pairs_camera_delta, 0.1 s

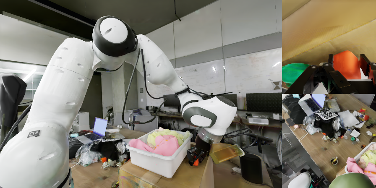R 267 330 567, -11 90 42, -93 5 -36, 48. Camera 616, -6 -100 1

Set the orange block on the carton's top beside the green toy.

grip=+18
